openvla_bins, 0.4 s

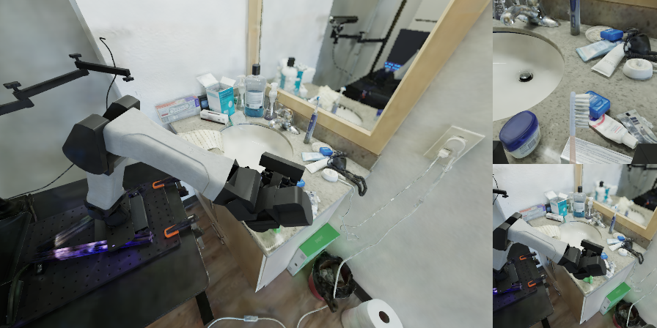R 90 86 510, 42 -29 86, 88 37 -31, 31. Camera 518, 1 -72 -70

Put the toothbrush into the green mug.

120 132 112 129 127 129 125
